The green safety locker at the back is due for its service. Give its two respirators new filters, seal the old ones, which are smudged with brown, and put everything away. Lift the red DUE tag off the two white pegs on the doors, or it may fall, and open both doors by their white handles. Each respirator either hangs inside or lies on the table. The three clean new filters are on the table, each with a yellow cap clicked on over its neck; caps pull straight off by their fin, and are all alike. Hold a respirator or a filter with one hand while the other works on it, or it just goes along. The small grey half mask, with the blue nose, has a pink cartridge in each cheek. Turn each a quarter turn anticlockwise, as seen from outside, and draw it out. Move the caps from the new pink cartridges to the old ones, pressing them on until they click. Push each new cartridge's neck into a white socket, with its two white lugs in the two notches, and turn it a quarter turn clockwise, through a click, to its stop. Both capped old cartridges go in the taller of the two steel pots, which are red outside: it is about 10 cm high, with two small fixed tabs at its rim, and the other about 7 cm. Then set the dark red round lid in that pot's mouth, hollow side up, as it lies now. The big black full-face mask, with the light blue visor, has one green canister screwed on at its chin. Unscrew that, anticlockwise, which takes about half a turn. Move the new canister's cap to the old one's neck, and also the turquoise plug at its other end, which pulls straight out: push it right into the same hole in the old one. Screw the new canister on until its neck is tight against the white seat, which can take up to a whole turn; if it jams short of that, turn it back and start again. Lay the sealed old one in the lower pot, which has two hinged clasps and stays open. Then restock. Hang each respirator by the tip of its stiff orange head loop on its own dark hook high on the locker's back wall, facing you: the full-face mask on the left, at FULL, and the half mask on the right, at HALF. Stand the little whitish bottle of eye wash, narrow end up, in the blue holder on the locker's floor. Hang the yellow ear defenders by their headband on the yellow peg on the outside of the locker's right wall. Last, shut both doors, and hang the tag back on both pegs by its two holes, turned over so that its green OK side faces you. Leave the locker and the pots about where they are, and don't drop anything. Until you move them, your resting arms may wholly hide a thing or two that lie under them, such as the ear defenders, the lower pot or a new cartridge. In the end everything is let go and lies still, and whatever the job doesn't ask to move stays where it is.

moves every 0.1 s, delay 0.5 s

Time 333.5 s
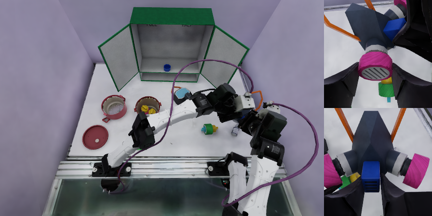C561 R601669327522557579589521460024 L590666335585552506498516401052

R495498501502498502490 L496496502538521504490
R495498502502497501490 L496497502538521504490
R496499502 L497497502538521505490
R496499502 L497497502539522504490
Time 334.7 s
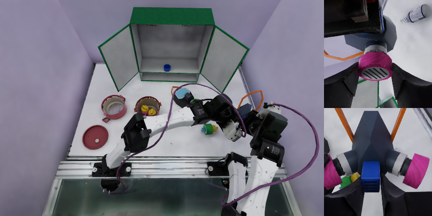C561 R601668327522556580589522460024 L590666333585553507451582471052

R495503500 L497499502509505501490
R495505498498498502490 L496501502507504502490
R494506498497498502490 L496503502507504502490
R494506498497497502490 L495503502506504502490
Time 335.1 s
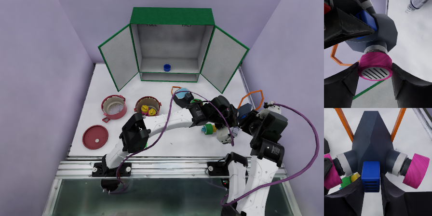C561 R601668328522555580589522460024 L589666333584553508446584503052

R494506497497497502490 L495503502506504502490
R494506497497497502490 L495503502506504502490
R494506497497497502490 L496503501506504502490
R494506498497497502490 L495503501504503502490
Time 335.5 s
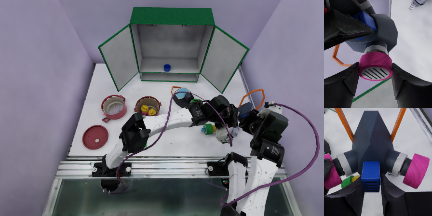C561 R601667328523553582589523461024 L590665334585552509447585507052

R494506497497497502490 L495502500502502502490
R494506497497497502490 L494502500500501502490
R494506497497497502490 L493502500498499502490
R494506497497497502490 L493502501498499502523
R494506497497497502490 L493502501498500502523
R494506497497497502490 L493502502498500502522
R503507496496502499490 L493501501
R511507495495506497490 L493502501
R513506496496507496490 L494502500
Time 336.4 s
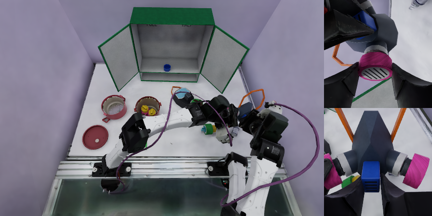C561 R601667328523553582589523460024 L590665334585552509448585507051

R514505497496507496490 L494502499
R513504497497507496490 L491500498
R511503498497505496490 L487497498
R508502499498504497490 L480490498
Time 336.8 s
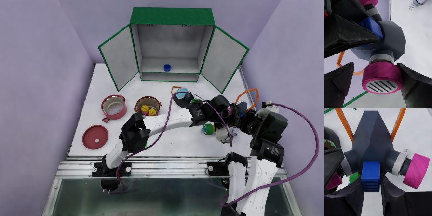C561 R596667329512553584591528469024 L590665334585552509448585507073

R505501500499502498490 L474477498
R503498502501500498490 L469470494499500498500
R501496505503499497490 L468469490498499498500
R504489513507498493490 L470483476491498501494
